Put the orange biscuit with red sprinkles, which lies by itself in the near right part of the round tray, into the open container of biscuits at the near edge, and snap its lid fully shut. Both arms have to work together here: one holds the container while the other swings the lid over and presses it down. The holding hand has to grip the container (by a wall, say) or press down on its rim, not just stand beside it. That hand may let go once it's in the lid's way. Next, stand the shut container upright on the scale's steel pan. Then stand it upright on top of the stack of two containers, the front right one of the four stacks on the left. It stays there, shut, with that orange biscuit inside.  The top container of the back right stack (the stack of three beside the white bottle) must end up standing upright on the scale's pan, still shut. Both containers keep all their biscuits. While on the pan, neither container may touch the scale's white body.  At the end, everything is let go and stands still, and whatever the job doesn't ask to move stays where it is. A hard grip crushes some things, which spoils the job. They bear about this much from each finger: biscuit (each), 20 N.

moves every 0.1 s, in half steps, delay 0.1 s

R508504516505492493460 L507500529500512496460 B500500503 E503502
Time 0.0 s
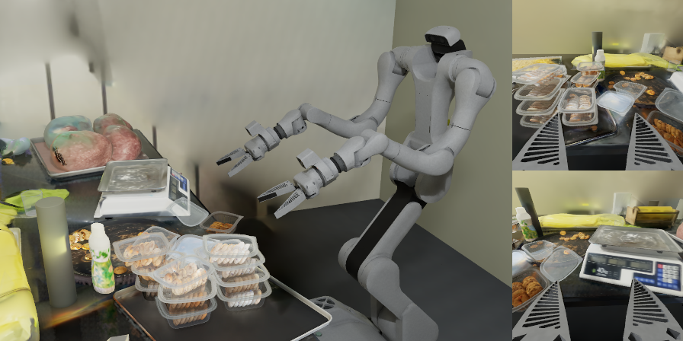C520 R470680736418546465460499592119e617655789 L509673630416541465462501593119e660653680 E500530

R518506534510484487460 L515498556498524488460
R518502551511482485460 L523500568497528486460
R516498554511482485474 L524500567497528486460
R511498541509488489483 L518500549498520490463
R508496542511488489500 L519498547498520490487
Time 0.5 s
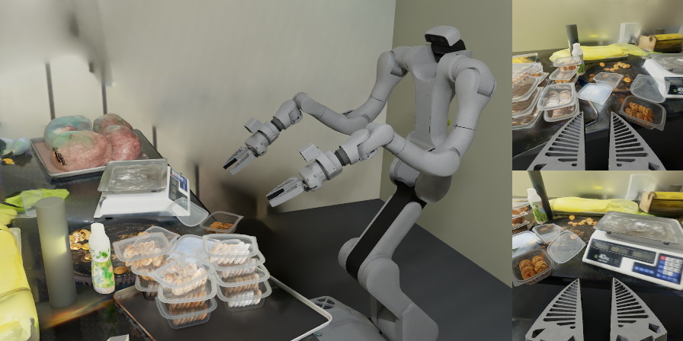C520 R476683744430558459448498585051e609654799 L512673644414548482482504598036e663651673 E500530

R518500540510482487500 L519496562498526488500
R512498540508486490500 L517494548498520490500
R511500541511486489500 L516494544498520490500
R520504541513482486500 L519494562498526488500
R508500542511488489500 L516494546498520490500
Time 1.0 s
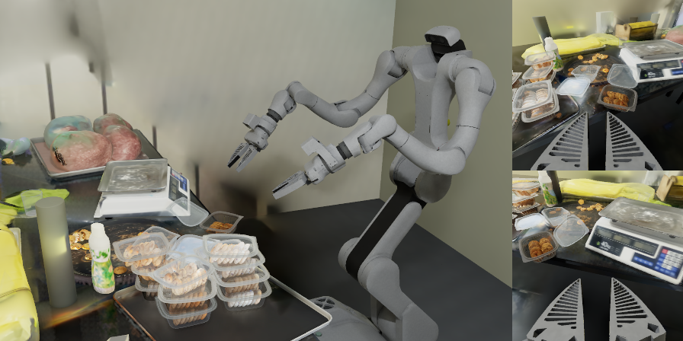C520 R481684752443568454436498577049e600649812 L517674660417556499502506600029e664647665 E500530

R509500545509488489500 L516492544498520490500
R519504543511482485500 L520494561498526488500
R509498545511488489500 L516492546497522492500
R502492542508490492500 L514492543497520492500
R511498535506486490500 L518494560498526488500
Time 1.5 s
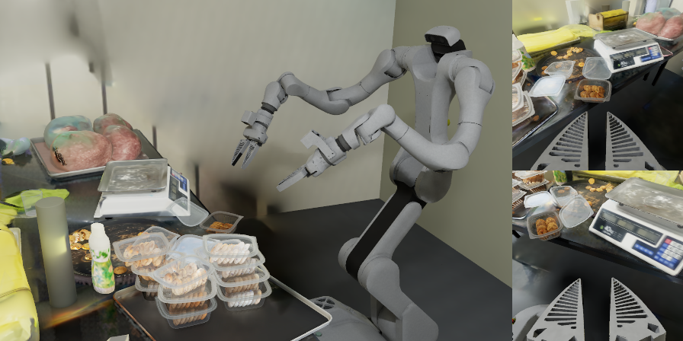C520 R485685761457578454427500568049e592640824 L521673674423563514523506597029e662639657 E500530

R504496532508490492500 L515490547498520490500
R496492520 L514490539497518492500
R496492505e495488513 L519496558498522490500
Re499492513 L517496553498520490500
R495496502 L516496550497516492500e477460482
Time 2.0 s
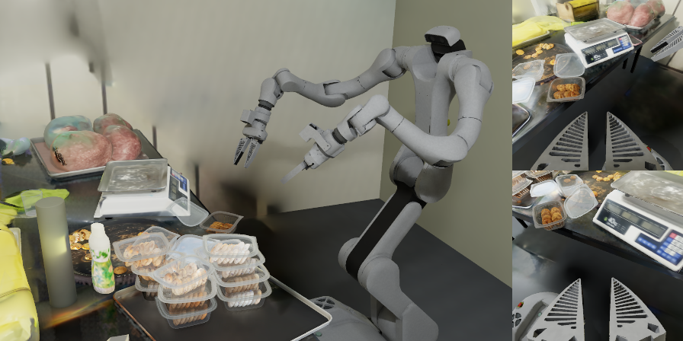C520 R487686765464581454423501564049e589635829 L526673690434569528542504591029e657630652 E500530

R496496500 L519498558497516492500e481454479
L519498558497516492500
L508492527497508497500
L508496527496502498500
L517506548496504498500
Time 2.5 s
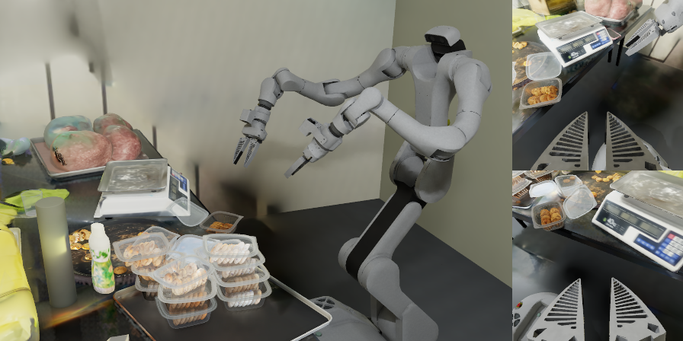C520 R487685765463581455423501564049e588634830 L530674704442573535553502585029e652621648 E500530

L520504556494504498500
Re499494513 L511502535e489470491
Re499494513 L509500530
R495496507 L511504546497496503500
L526514572497496501500
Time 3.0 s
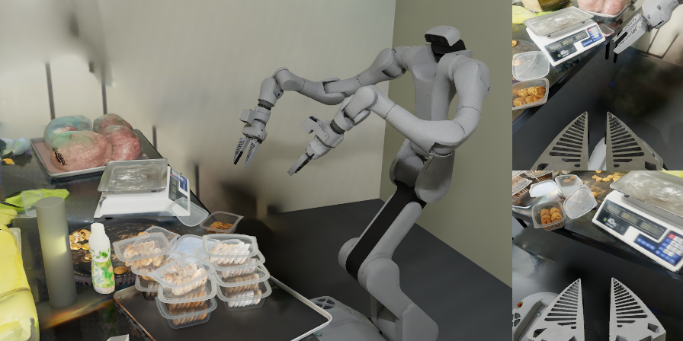C520 R487685766463581455423501564049e588633831 L534675716443575533554504584029e650617647 E500530

L518512545
L516514544497496501500
L522518557497494501500e489528526
L531522576497494501500e485536535
Re501494513 L516510546
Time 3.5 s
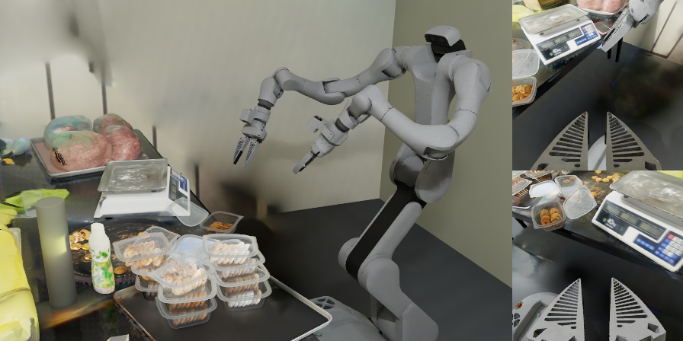C520 R486685766463581455423501564049e588633831 L539679729441576528550507586029e647622652 E500530

Re500492515 L516508550501496503500
R498500506 L519512558499494502500
L529518580500494500500e477512529
L517510553e481486505
L505498539500494504500
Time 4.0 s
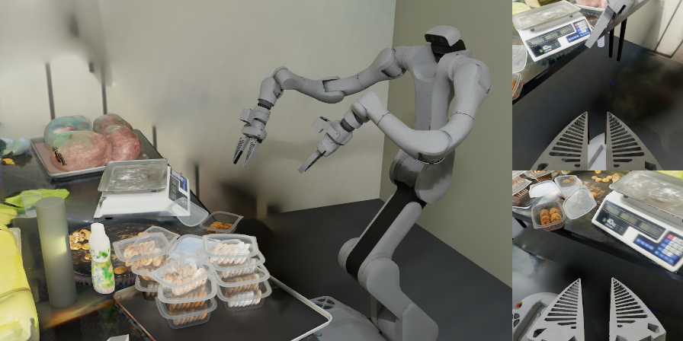C520 R486685766463581455423501564049e588632833 L545684743440576525546508588029e642626659 E500530

L510506548498492506500
L520508565498490504500e389282490
Re498492514 L485480515497488507500e411306495
Re498490514 L477476512495484511500e403290544
R493494506 L481474535496486514500
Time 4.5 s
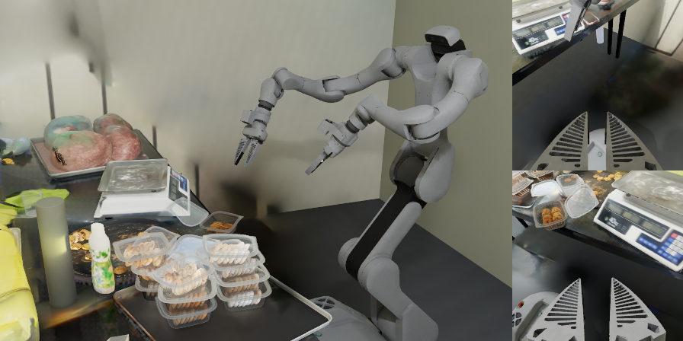C520 R487686765464581454423501564049e588632834 L553691756440577521542508590029e628601661 E500530

R496496498 L489470567498490514500e418330648
L484466549500496511500
L492478551499498508500
L508504549497494503500e481444618
Re499490517 L513504557498496506500e486448626
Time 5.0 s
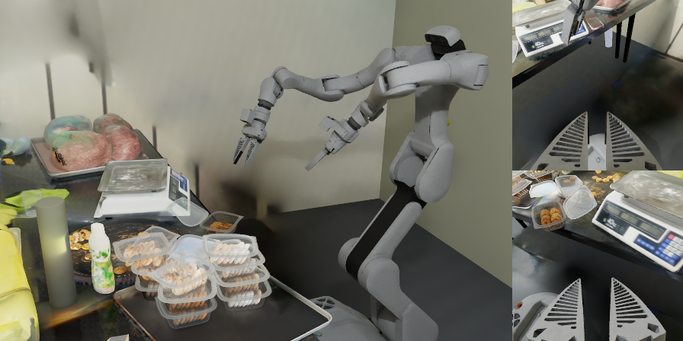C520 R486685765463581455423501564049e587631834 L554690766435575514534512593029e613573685 E500530

Re499488517 L506496552500498506500
R494494508 L506498533
L504502521499498502500e505480556
L504502521e507478561
L501496524498498504500
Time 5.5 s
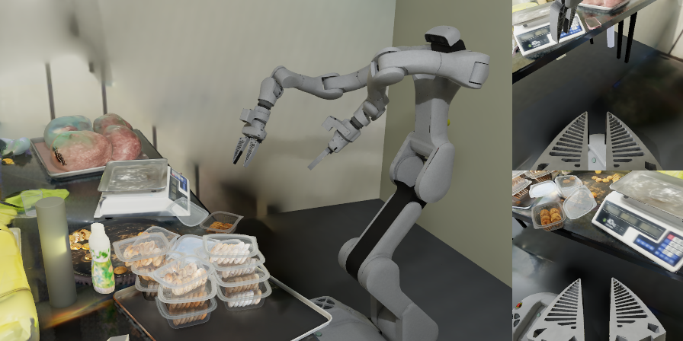C520 R486685766463581455423501564049e587629836 L557691774434574512532513594029e612566704 E500530

L501500518
Re500488515 L503502514
Re499486517 L505502515e509486541
R493494506 L505502515500498500500e511482546
L498496514
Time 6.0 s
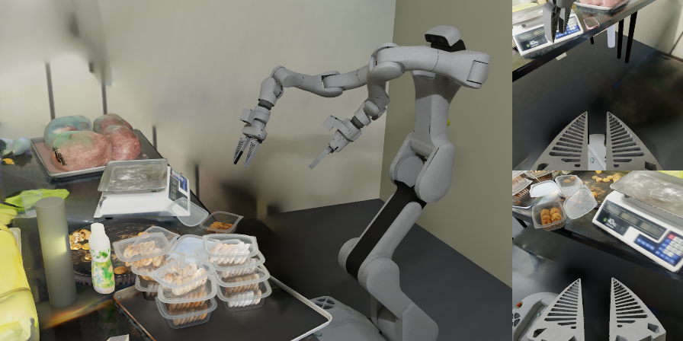C520 R487685766463581455423501564049e586628838 L558692778433574511530514594029e613564712 E500530

R501504498 L500498511
L498500504
Re500492511 Le503496512
Re500494511 Le503494512
R496496505 L496496498
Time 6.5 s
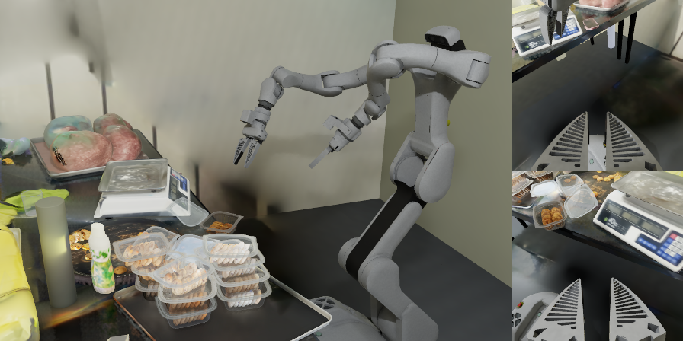C520 R487685765464581454423501564049e586627838 L558692780433573510530514594029e614563717 E500530

hold
hold
B504503499
B508506498
B512508498
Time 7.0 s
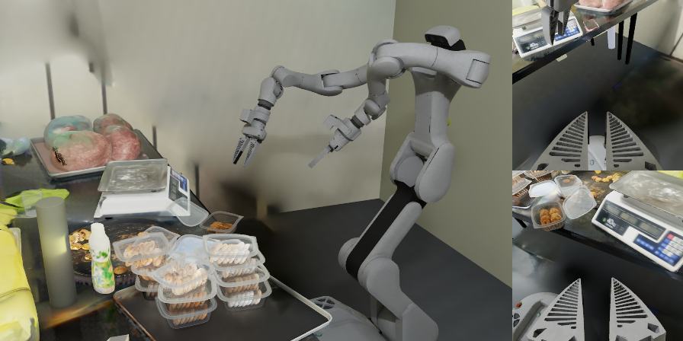C520 R486685766463581455423501564049e586627838 L557692780432573510530515594029e614562717 E500530

B516511498
B518513498
B518513498
B518514498
B518514497
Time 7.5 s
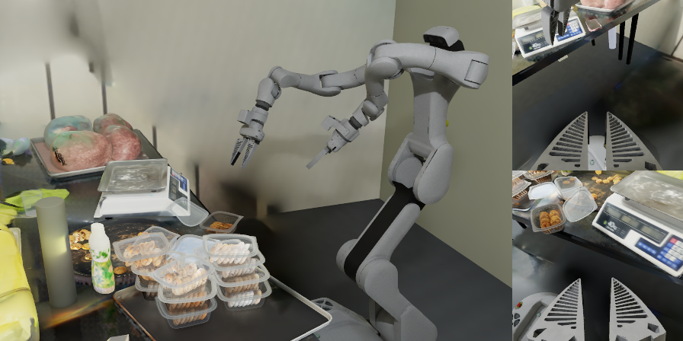C520 R484685762463581455423501564049e584626835 L555692776432573510530515594029e612562713 E500530

B518514497
B518514497
B518514498
B518514498
B518514498
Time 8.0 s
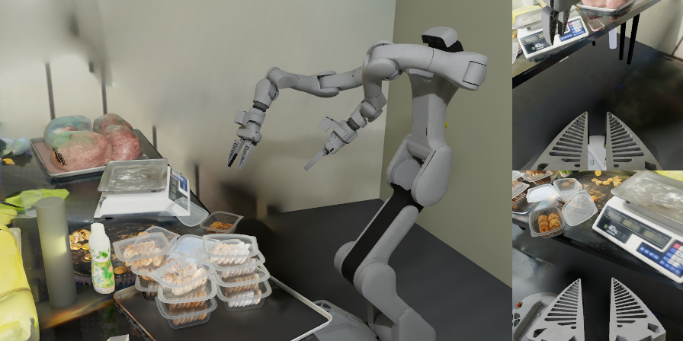C520 R481685757463581455423501564049e581626830 L552692771433573511531515594029e608562708 E500530

B518514497
B518514497
B518514497
B518514497
B518514498
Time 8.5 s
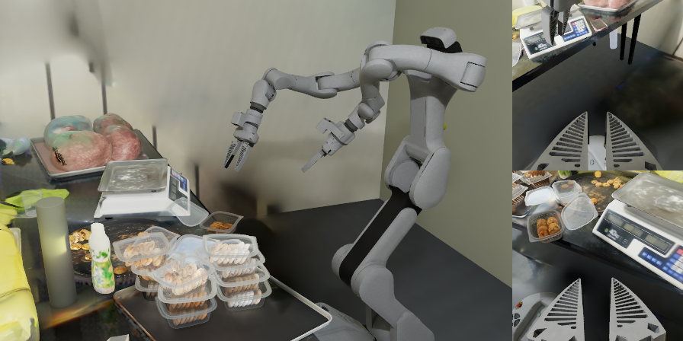C520 R478685753463581455424501565049e578626825 L549692766433573511531515594029e605562703 E500530

B519514498
B519514497
B519514497
B518514497
B518514497
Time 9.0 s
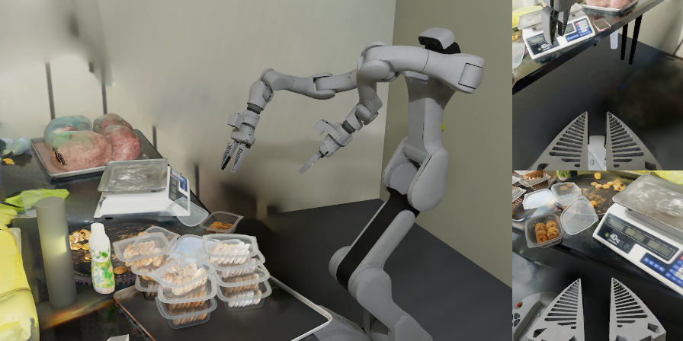C520 R475685749462581455424501565049e576626820 L546692761433573512532515594029e601562698 E500530

B518514498
B518514498
B518514497
B518514497
B518514497
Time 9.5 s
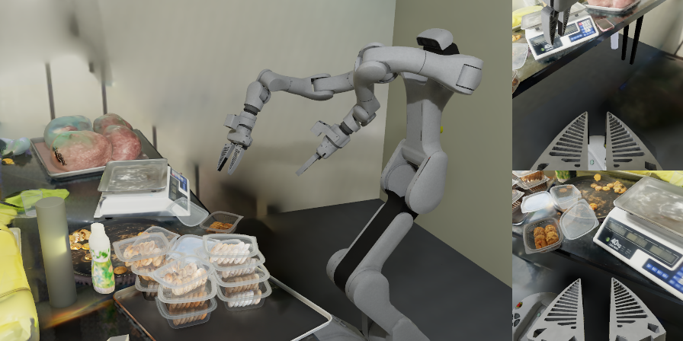C520 R471685744462581456425501566049e573626815 L543692756433573512533515593029e598562692 E500530

B518514497
B518514498
B518514498
B518514498
B518514497
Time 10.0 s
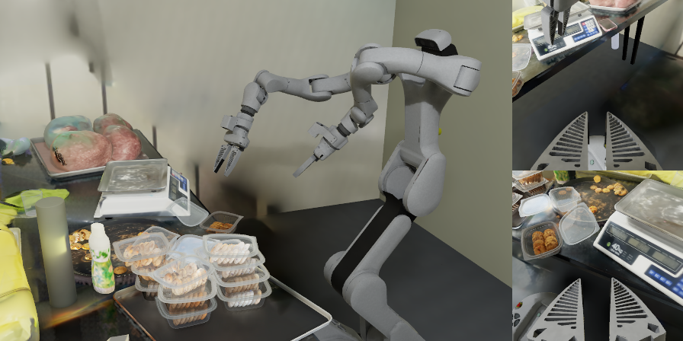C520 R468685740462581456425501566049e570626810 L540692752433573512533515593029e594562687 E500530

B518514497
B518513497
B518514497
B518514497
B518514498
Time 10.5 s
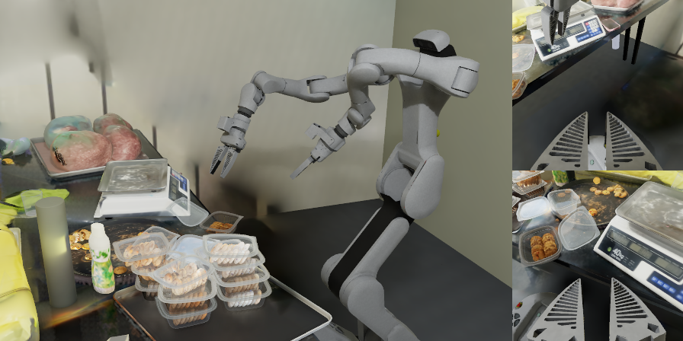C520 R465685736461581456426501567049e568626805 L537692747433573513534515593029e591562682 E500530

B518514498
B518514497
B518514497
B518514497
B518514497
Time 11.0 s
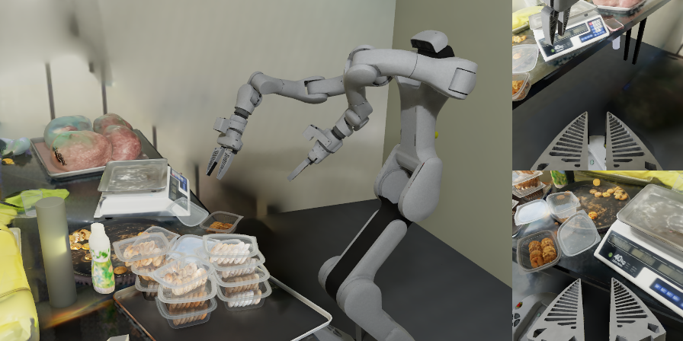C520 R462685731461581456426501567049e565626800 L533692742433573513534515593029e587562677 E500530

B518514498
B518514498
B518514497
B518514497
B518514497
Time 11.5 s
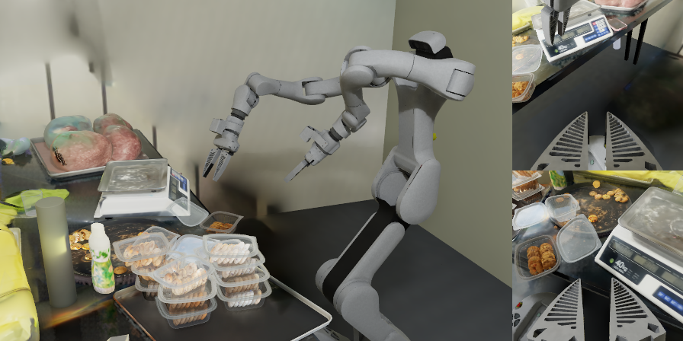C520 R459685727461581457426501568049e562626795 L530692738433573514535515593029e584562672 E500530

B518514497
B518514498
B519514498
B518514498
B518514497
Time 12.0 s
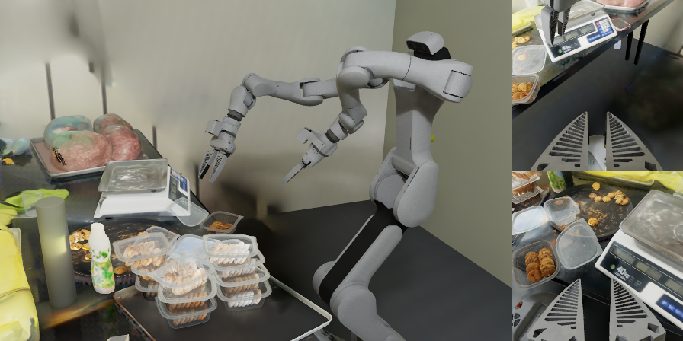C520 R455685723461581457427501568049e559626790 L527692733433573514535515592029e580562667 E500530

B518514497
B518514497
B518514497
B518514497
B518514498
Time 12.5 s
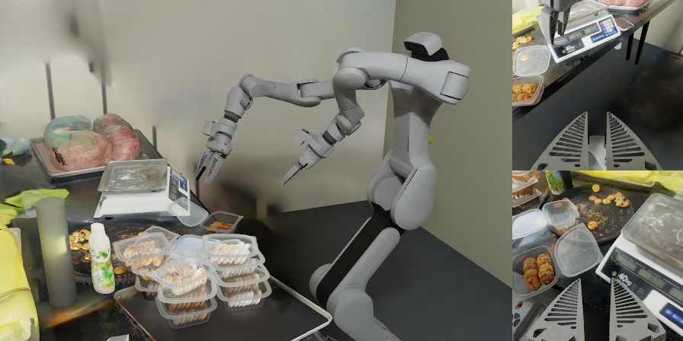C520 R452685719460581457427501569049e556626785 L524692728433573515536515592029e576562662 E500530

B518514498
B518514498
B518514497
B518514497
B518514497
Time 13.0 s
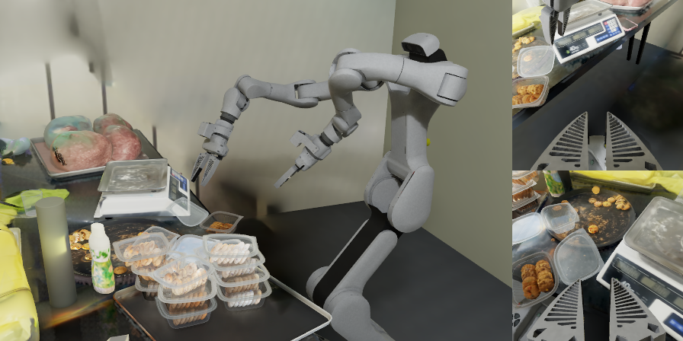C520 R449685714460581457428501569049e553626780 L521692723433573515537515592029e573562657 E500530

B518514497
B518514497
B518514497
B518514498
B518514498
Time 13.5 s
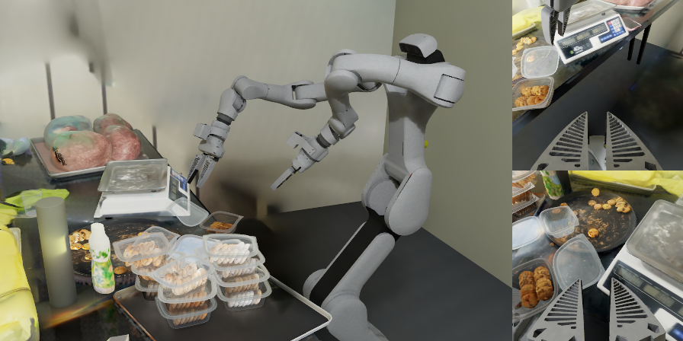C520 R445685710460581458428501570049e551626775 L517692719433573515537515592029e569562652 E500530

B518514498
B518514497
B518514497
B518514497
B518514497
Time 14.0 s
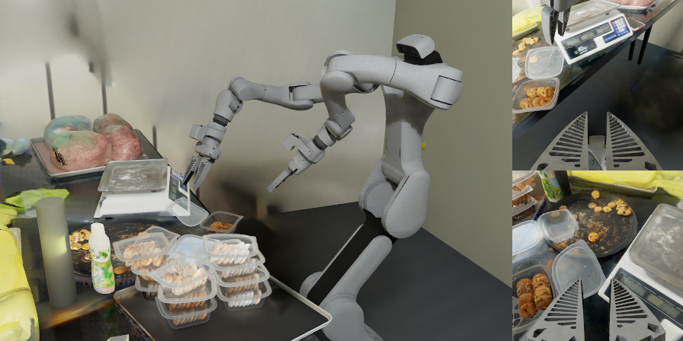C520 R442685706460581458429501570049e548626771 L514692714434573516538515591029e565562647 E500530

B518514497
B518514497
B518514498
B518514498
B518514498
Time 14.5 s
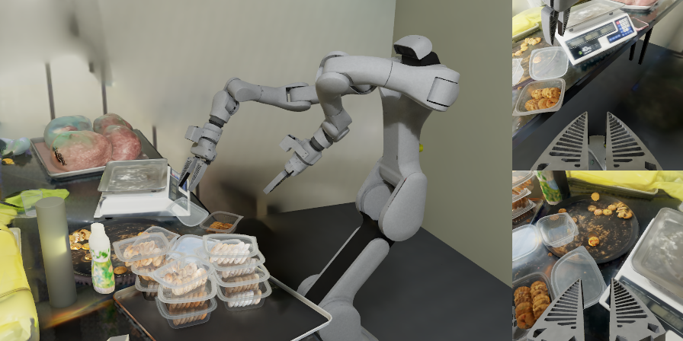C520 R439685702459581458429501571049e545626766 L511692710434573516538515591029e561562642 E500530

B518514497
B518514497
B518514497
B518514497
B518514497
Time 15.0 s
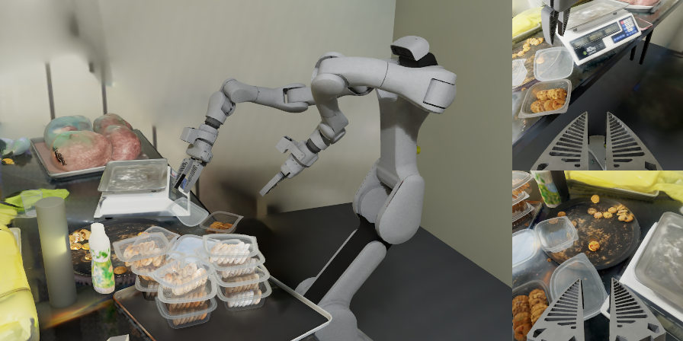C520 R435685698459581458430501571049e541626761 L507692705434573517539515591029e558562637 E500530

B518514498
B518514498
B518514498
B518514497
B518514497
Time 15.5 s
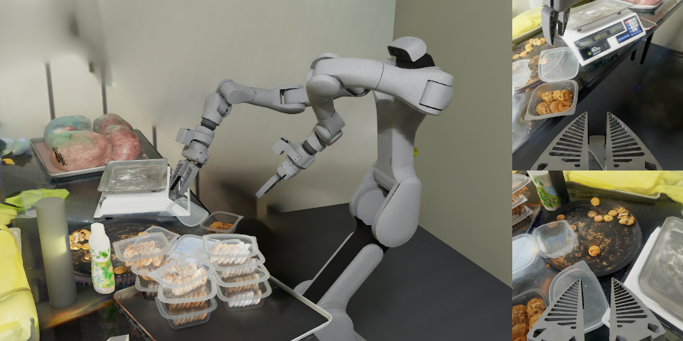C520 R432685694459581459430501571049e538626756 L504692700434573517540515591029e554562632 E500530

B518514497
B518514497
B518514497
B518514498
B518514498
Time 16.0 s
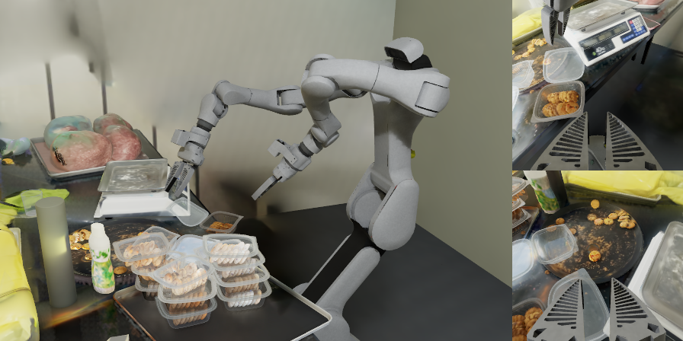C520 R428685690458581459431501572049e535626751 L500692696434573518540515590029e550562628 E500530

B518514498
B518514497
B518514497
B518514497
B514511498
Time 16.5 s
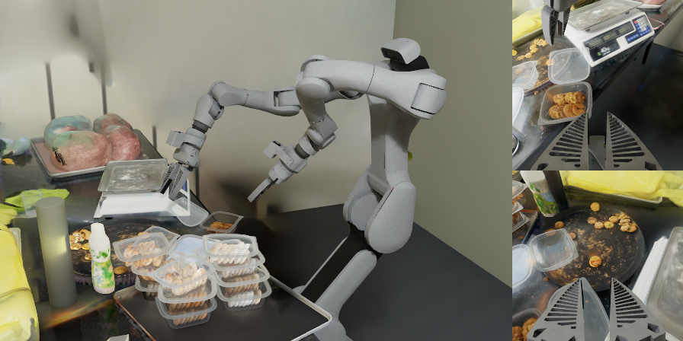C520 R425685686458581459431501572049e532626747 L497692691434573518541515590029e546562623 E500530

B510508499
B506505499
hold
hold
hold
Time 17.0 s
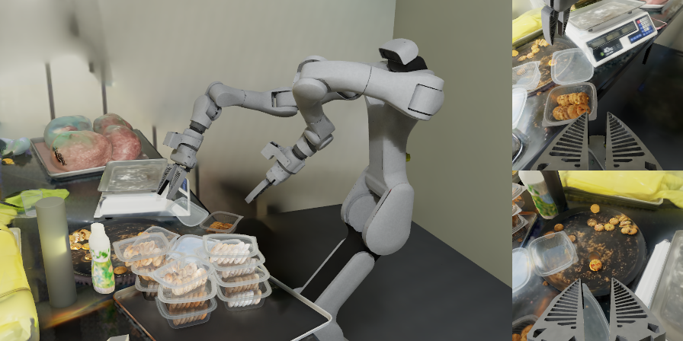C520 R423685684458581459431501573049e530626744 L495692689434573518541515590029e544563621 E500530

hold
L482518503
L465536505500498500500
L457548504
L462548508
L476532506
L483524508
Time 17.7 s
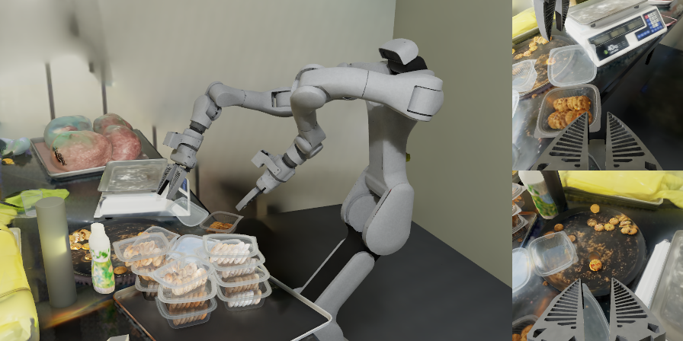C520 R423685684458581459431501573049e530626744 L486700690434573517540515591029e543569622 E500530

L481526507
L488520505e493532490
L492518506e492532485
L489520501
L489518501
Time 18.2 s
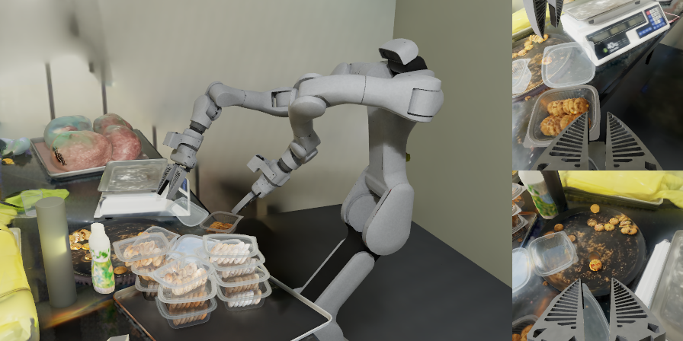C520 R423685684458581459431501573049e530626744 L482704691434573518540515590029e542575622 E500530

L494512500
L495510503
L493512504e494522490
L493512504e493526488
L494514500
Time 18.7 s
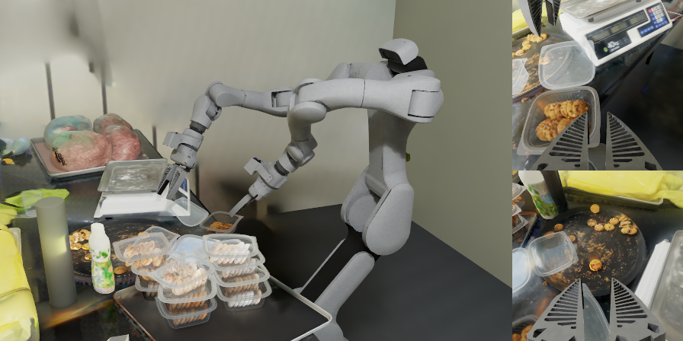C520 R423685684458581459431501573049e530626744 L480707692434573518541515590029e542578621 E500530

L494512500
L496508501
L500506500
hold
hold
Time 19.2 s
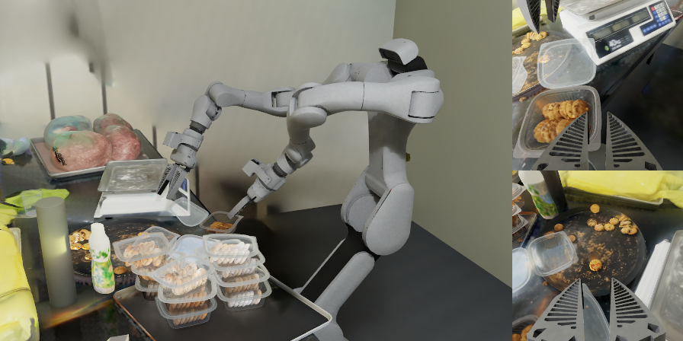C520 R423685684458581459431501573049e530626744 L479708692434573518540514591029e541580621 E500530

hold
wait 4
L500500500500500500495
L500500500500500500495
L500500500500500500494
L500500500500500500494
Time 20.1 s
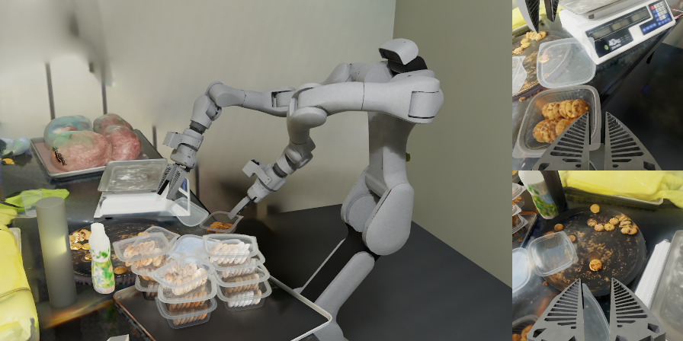C520 R423685684458581459431501573049e530626744 L479709692434573518540515590024e541580621 E500530

L500500500500500500494
L500500500500500500494
L500500500500500500494
L500500500500500500494
L500500500500500500495
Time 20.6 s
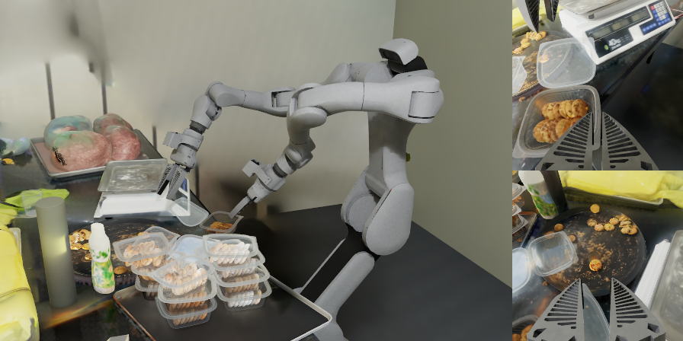C520 R423685684458581459431501573049e530626744 L479709692434573518540515590012e541580621 E500530

L500500500500500500495
L500500500500500500495
L500500500500500500495
L500500500500500500495
L500500500500500500507
